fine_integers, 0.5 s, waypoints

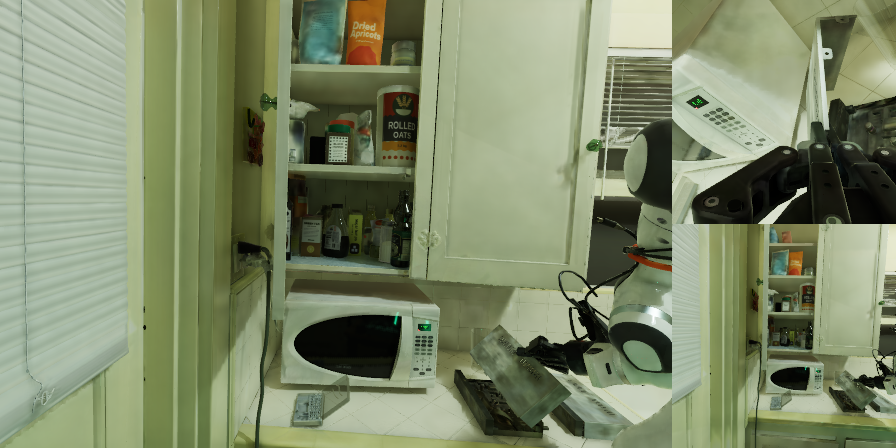R 464 -291 188, 94 16 -31, -9 -76 -65, 3. Camera -94 486 553, 92 -39 -6, -39 -92 4
46428,-29140,18771,-21033,6287,-14236,332

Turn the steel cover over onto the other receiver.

51410,-32252,13898,-19153,9507,-12114,4
